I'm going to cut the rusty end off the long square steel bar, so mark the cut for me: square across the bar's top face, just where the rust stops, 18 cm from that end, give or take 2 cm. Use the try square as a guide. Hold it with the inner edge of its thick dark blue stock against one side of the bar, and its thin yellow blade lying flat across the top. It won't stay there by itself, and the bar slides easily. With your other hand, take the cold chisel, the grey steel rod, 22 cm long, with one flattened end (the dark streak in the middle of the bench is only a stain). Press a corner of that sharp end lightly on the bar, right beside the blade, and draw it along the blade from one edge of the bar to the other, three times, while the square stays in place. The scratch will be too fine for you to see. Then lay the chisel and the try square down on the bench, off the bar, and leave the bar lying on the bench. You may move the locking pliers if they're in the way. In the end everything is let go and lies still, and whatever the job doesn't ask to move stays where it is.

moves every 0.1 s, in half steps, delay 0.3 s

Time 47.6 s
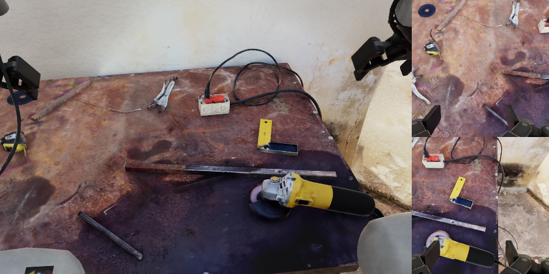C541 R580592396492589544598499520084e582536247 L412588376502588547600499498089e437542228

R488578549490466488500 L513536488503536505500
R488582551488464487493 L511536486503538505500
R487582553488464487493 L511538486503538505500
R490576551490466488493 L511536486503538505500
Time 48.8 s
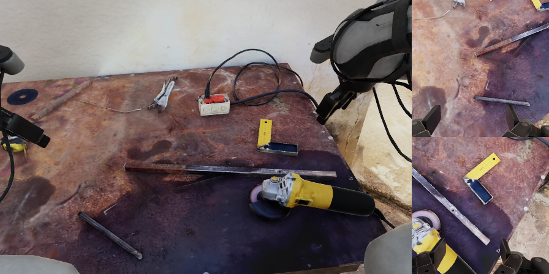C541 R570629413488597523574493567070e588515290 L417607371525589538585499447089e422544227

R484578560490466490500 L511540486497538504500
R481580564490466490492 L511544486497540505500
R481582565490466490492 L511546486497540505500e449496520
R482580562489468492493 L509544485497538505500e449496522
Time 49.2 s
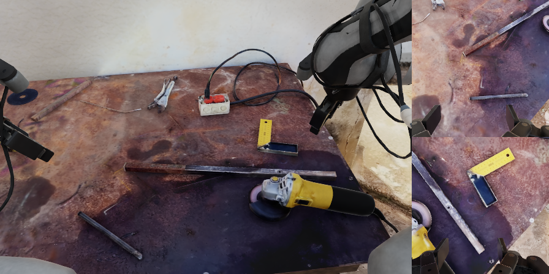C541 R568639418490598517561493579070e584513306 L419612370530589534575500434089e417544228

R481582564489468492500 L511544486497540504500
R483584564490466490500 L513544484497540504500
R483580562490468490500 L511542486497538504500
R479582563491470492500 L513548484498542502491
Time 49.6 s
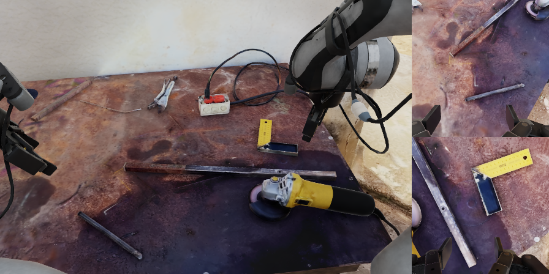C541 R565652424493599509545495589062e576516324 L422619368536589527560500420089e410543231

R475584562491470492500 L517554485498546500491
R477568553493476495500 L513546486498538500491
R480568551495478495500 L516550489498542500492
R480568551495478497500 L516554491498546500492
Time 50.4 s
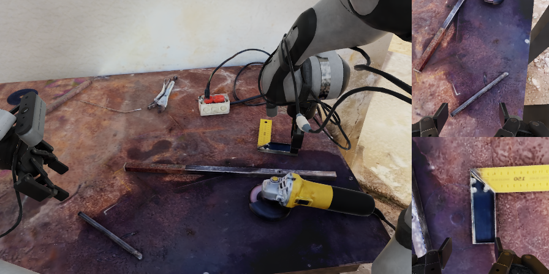C541 R561672434501600500520500598062e564526346 L429633363547588510525498403073e398539242

R495496513 L520568500500556500485e439476612
R494496511 L520568500502556500493e444480617
R496496507 L522568502502556498486
R497498504 L522566502502556498492
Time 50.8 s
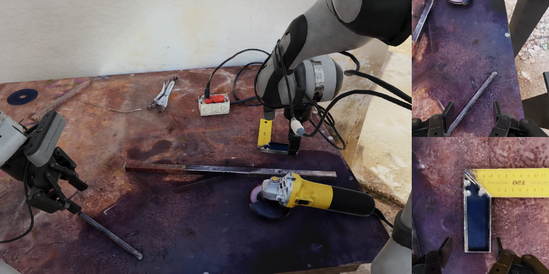C541 R561675436502600499519500598062e563528350 L434643361552585497498497400057e389536254

L520568500502556498485
L518568500502556498492
L518570502502546500491
L516566503502536500500
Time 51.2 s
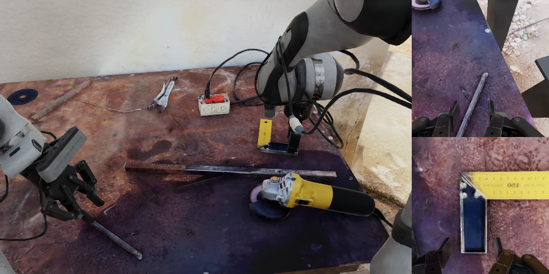C541 R560674438500600500519500598062e563528350 L440653360552583481468498405039e382534273

L514558503504528503500e485506585
L505542503504520503500
L504532503504516501500
L503528505504512499500
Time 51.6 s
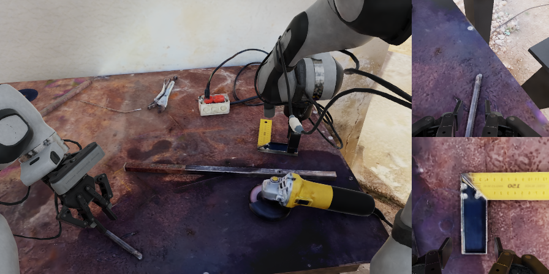C541 R560674437500600500519500598062e563528350 L444662359549582472453498412033e379534286

L501526504504512499500
L503524505504510499500
L505522505504510501500
L505520507504510501500
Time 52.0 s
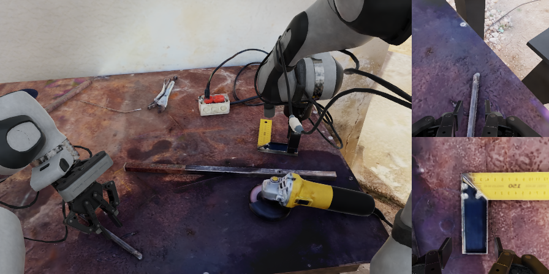C541 R560674437500600499519501598062e563528350 L445666358548582469448498415033e378535293

L505520507504510501500
L503518507504508501500
L501514506504506501500
L499508506504506501500
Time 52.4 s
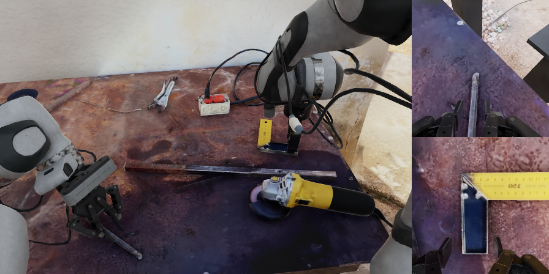C541 R560674437500600499519501598062e563528350 L447669358547582468445499416033e377535297

L497506505504504501500
L496504507504504501500
L496504507504504501500
L496504507504504501500
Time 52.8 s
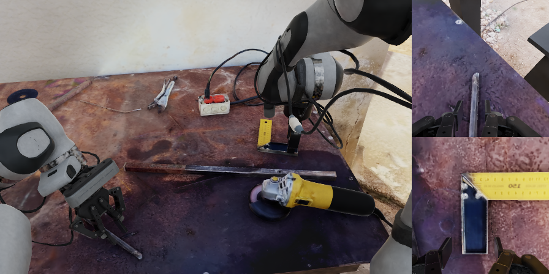C541 R560674437500600499519501598062e563528350 L447670358547582467445499417033e377536299

L499502506
L501502504
hold
hold
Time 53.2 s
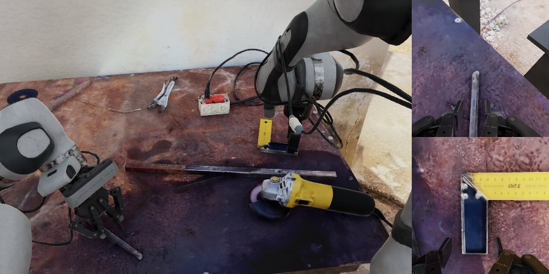C541 R560674437500600499519501598062e563528350 L446671359546583468444499417033e377536299

hold
hold
hold
L495472505
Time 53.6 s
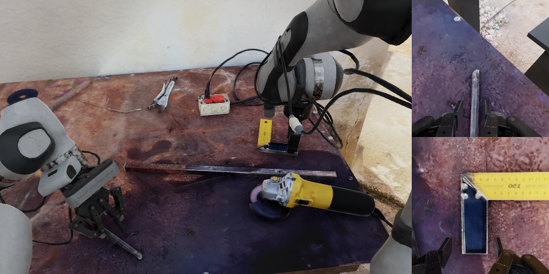C541 R560674437500600499519501598062e563528350 L446671359545583468443499418033e377536299

L487448512
L471448521
L463458523
L465472520497500495500
L482490511495500493500
L498502502495500493500
L507510497495500493500
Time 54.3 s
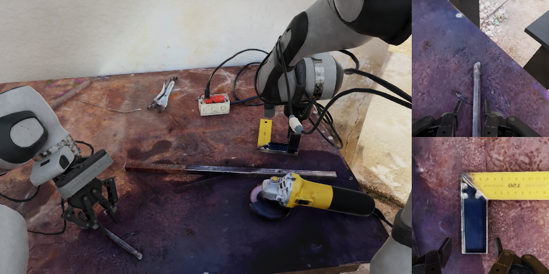C541 R560674437500600499519501598062e563528350 L439666364543585470442500418033e378535296

L511512496495500493500
L510512500497500493500
L509512504497498493500
L509512506
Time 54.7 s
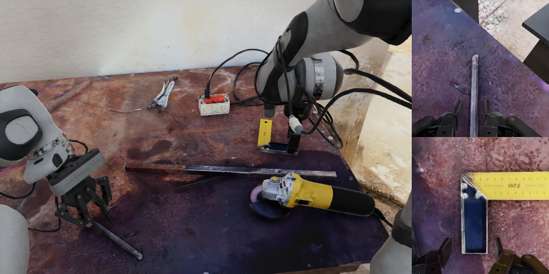C541 R560674437500600499519501598062e563528350 L438668364544584468442499419033e377536298

L509510506
L509504506
L509500506
L507498505
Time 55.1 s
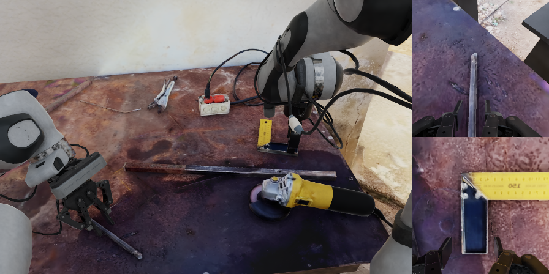C541 R560674437500600499519501598062e563528350 L438671364545583467442499418033e377536300

L507496505
L507496504
L507496504
L506498501
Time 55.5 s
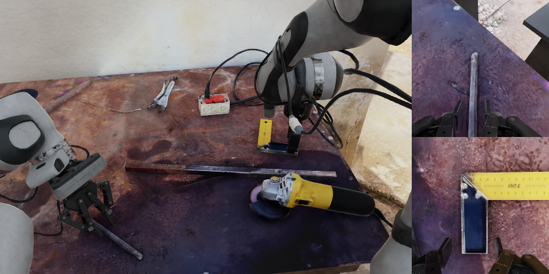C541 R560674437500600499519501598062e563528350 L438671364545583467442499418033e376537300

hold
hold
hold
hold
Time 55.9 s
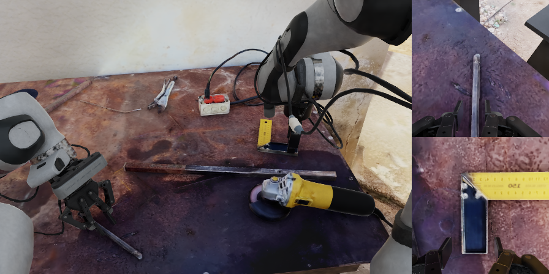C541 R560674437500600499519501598062e563528350 L439671364547582468442500418033e375538300

hold
L505480493
L515462487
L536448471
L557442452
L562450443
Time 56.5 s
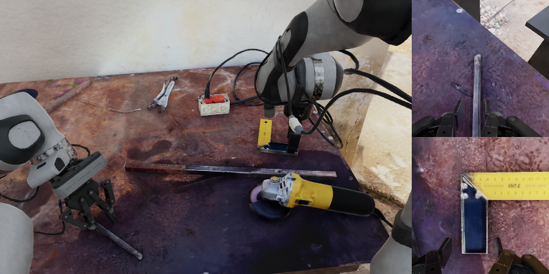C541 R560674437500600499519501598062e563528350 L439670365546583468442501418033e375538298

L563478441494496499500
L558504446495496497500
L552518455495496497500
L546520464495494497500
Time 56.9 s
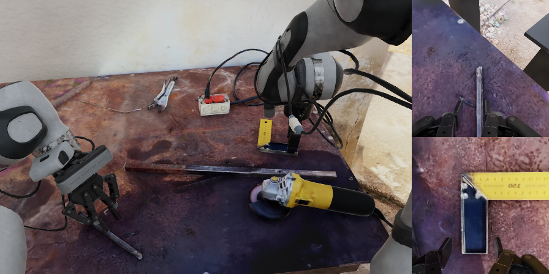C541 R560674437500600499519501598062e563528350 L446663360544584469441501419033e377536293

L534524472494496499500e500500522
L525526476494496499500e501502527
L520528482494496501500
L518528483
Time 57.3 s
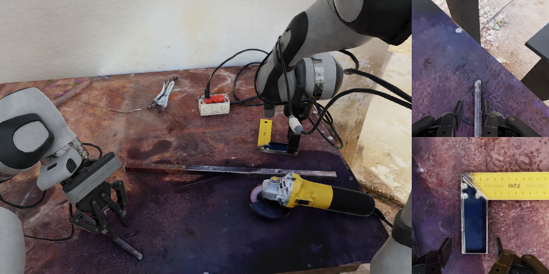C541 R560674437500600499519501598062e563528350 L450665357546583469441502419033e377536293

L516528483
L511528484
L509526484
L507520485
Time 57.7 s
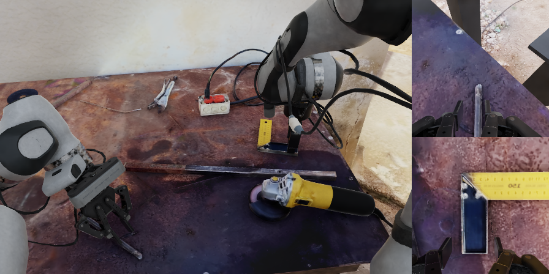C541 R560674437500600499519501598062e563528350 L452667356547582468442502418033e376536296

L505514485e505496507
L503510486e505496503
L505508487
L507508487
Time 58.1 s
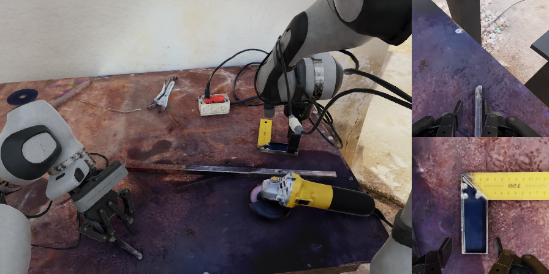C541 R560674437500600499519501598062e563528350 L453670356547582468442501419033e376537298

L507506487
L506506489
L504506493
L499504496
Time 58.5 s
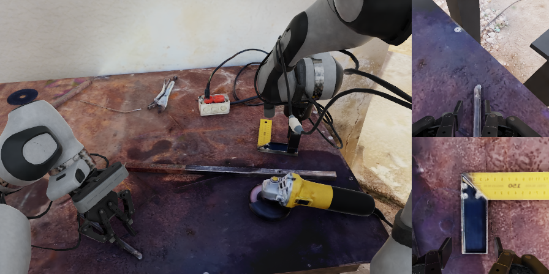C541 R560674437500600499519501598062e563528350 L453670355547582468443500418033e376537298

L496504499
L494502501
L494502501
L494502501
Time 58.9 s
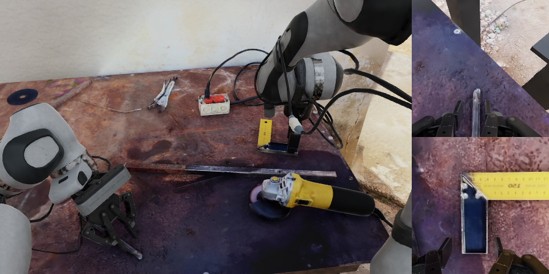C541 R560674437500600499519501598062e563528350 L454670354547582468443500418033e376537299

L494502501
L494502501
L494502501
L496502501
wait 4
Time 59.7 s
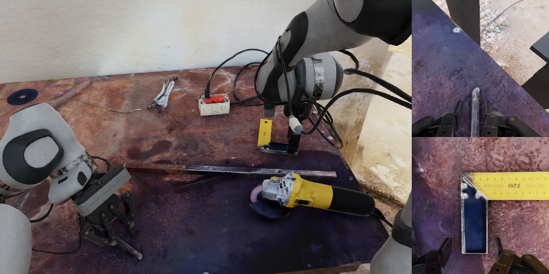C541 R560674437500600499519501598062e563528350 L453671354546583468443499418033e376537299

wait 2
R500506502 L488504510
R500510502 L476508518
R500510502 L476508518
R499512504 L472510519
R499510506 L474510517
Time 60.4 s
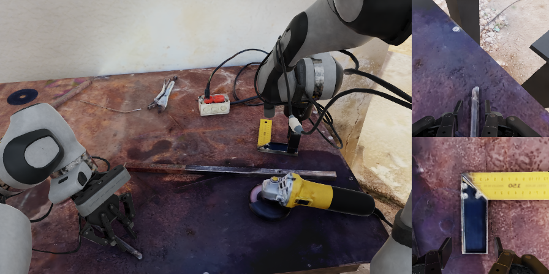C541 R560675437500600499519501598062e563529350 L452671355546583468444499417033e376537299

R498510508 L474510515500506498500
R496508509 L480506510500506498500
R496508509 L487508505500506498500
R496508511 L492512500498506498500
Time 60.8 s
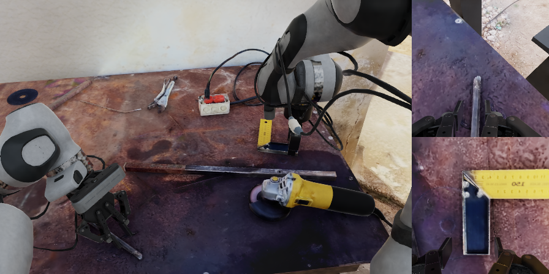C541 R561676436501600498519502598062e563529351 L448673358546583469444500417033e376537301

R496510511 L495514497
R496510511 L496514497e484520509
R494510511 L500512500e482520507
R494508511 L502508502
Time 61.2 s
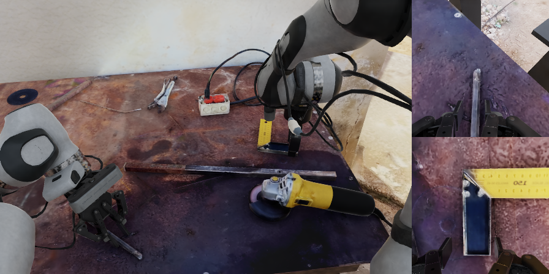C541 R561677436501600498519502598062e563530352 L447675358545583468444499417033e376538302

R493506513 L505506505
R493504513 L507502505
R491502513 L509500506
R494502509 L509498506
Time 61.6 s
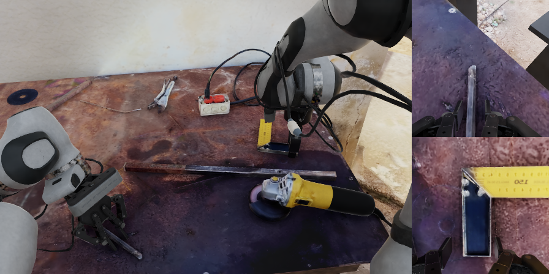C541 R561678436501600498519502598062e562530352 L446677358544584467442498419033e376538304

R497502505 L509498506501500494500
L509498506501500494500
L511498506501500494500
L511498506501498494500
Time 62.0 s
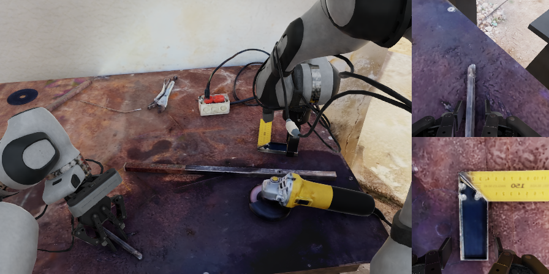C541 R560678437500600499519501598062e562530352 L446677358543584467442498419033e375539304

L509498504
L506498501
hold
hold
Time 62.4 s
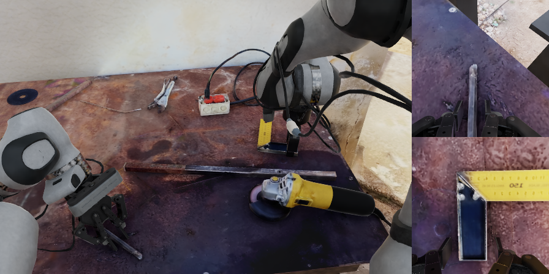C541 R560678438500600499520501598062e563531353 L447677359545583467442500419033e374540304

L496498497
L496500497
L496500497
L496500497
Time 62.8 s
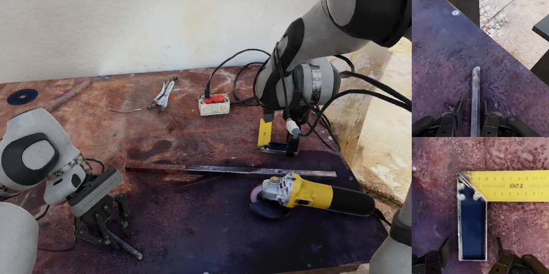C541 R560678438500600499519501598062e563531353 L447677359547583468443501418033e373541304

L496500497
L496498497
L496498497
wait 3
L499500496
L499500496
L499502494
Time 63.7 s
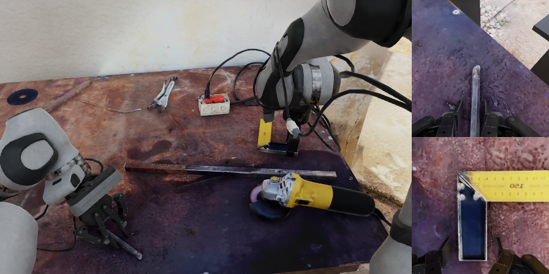C541 R560678438500600499519501598062e563531353 L447677359547583468443501418033e373541303

L499502494
L497502495
L496502497
L496502499
hold
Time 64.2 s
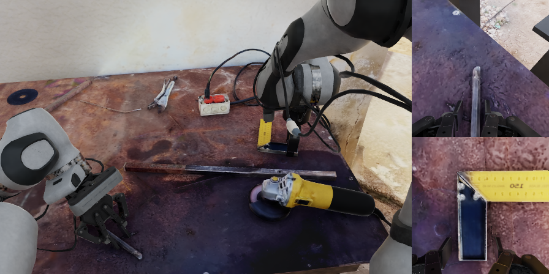C541 R560678438500600499519501598062e563531353 L448677359546583468443501418033e373541303

hold
hold
hold
hold
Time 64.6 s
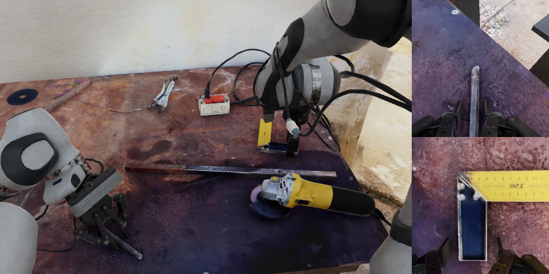C541 R560678438500600499519501598062e563531353 L447677359546583468443500418033e374541303

hold
R500500498500500500460 L502500500500502500466
R500500498500500500460 L502500500500502500466
R500500498500500500460 L502500500500502500467
R500500498500500500460 L502500500500502500482
